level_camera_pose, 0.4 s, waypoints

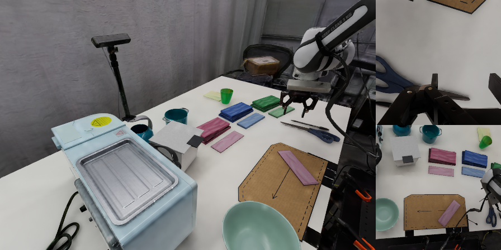R 469 416 716, 3 100 -3, -91 4 42, 68. Camera 523, 0 55 84, 100 0 0
R617604429503600497409504542068

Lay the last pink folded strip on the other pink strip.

R606612384500600500400500494068
